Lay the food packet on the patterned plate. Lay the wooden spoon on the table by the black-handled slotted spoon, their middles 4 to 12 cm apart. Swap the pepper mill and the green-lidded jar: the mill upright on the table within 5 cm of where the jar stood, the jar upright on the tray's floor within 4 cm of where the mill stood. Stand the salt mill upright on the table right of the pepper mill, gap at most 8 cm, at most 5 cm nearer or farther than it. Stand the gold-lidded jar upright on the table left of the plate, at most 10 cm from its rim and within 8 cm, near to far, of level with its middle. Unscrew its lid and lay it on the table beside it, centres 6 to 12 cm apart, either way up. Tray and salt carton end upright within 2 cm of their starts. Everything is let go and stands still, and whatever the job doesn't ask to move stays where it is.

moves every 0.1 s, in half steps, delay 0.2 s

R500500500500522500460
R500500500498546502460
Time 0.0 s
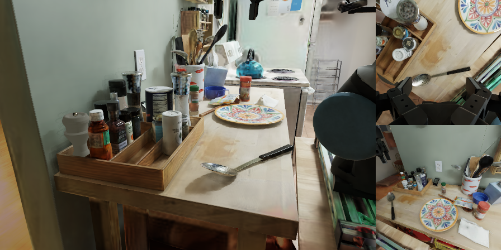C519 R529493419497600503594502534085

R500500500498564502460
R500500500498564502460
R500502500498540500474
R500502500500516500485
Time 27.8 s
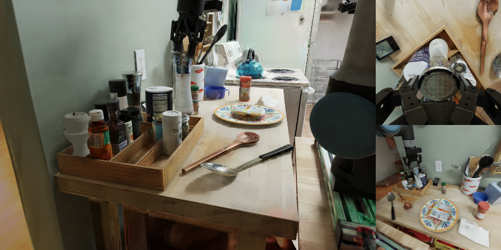C519 R496515445483598488559500419061

R600428745498540498490
R636426755498542500490
R641438718498536500490
R608462643500526500490
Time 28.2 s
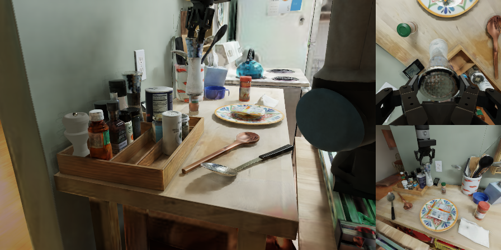C519 R512503484481598492540500408061

R552486563500512500490
R514502514
R500506500
R500506500
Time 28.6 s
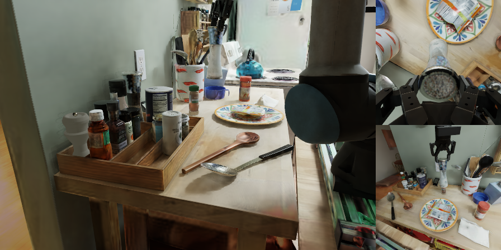C519 R525497502480598495529501404061

R500506500
R500504500
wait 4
R496520518498504498490
R486570562498514498490
R475630611500528500490
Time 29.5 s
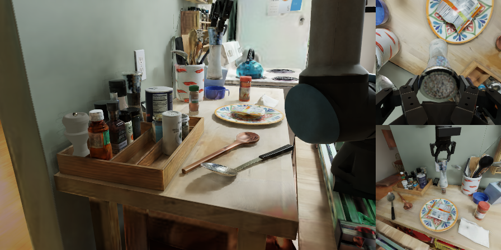C519 R525498503480598494529501404061

R469670633502536500490
R473672619500536500490
R482628580500526500490
R491562536500512500490
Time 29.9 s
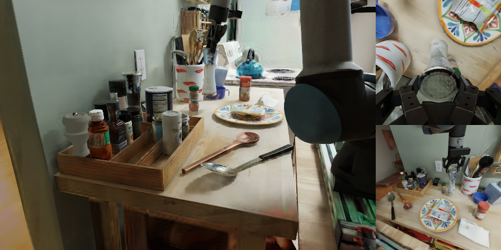C519 R521525524480598499510501400061

R498514508
hold
hold
hold
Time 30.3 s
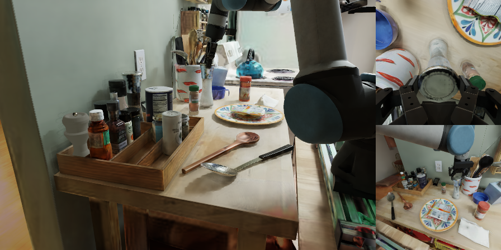C519 R520533528480598499504500400061

R500498500500500500524
R500498500500500500524
R500486500500500500524
R498474500500500502519
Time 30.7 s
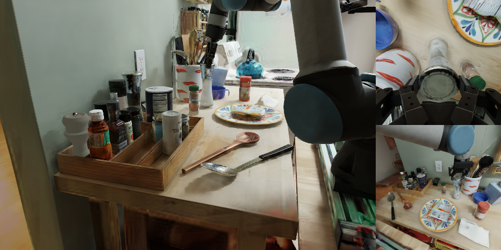C519 R520533528480598499504500400072

R500464500500500502506
R500464500
R502464502
R502476502
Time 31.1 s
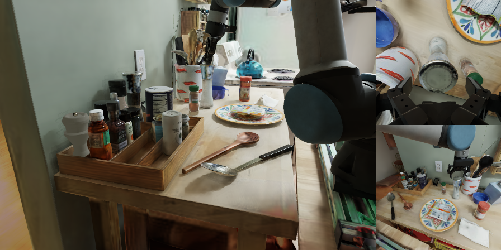C519 R519528528479598499504500400085

R502486502
R502494502
R502494502
hold
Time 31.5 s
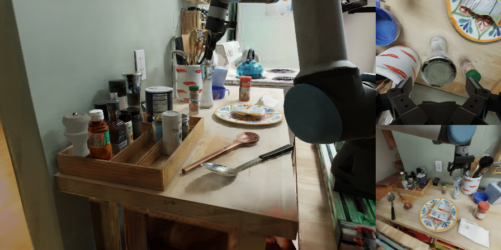C519 R519526528479598499504500400085

hold
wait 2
R469506449500490500500
R416518352500472500500
R401524309500464500500
